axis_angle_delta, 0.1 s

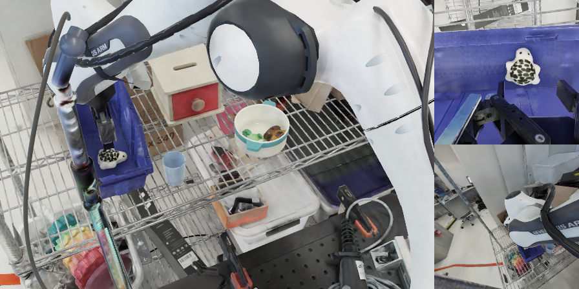R 682 286 89, 1 1 -100, -100 4 -1, 68. Camera -109 351 856, 64 -26 -73, -38 -93 0

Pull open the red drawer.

position: -0.3 -2.9 7.1; rotation: 0.27 -0.08 -0.96 10.3; gripper: 6.8
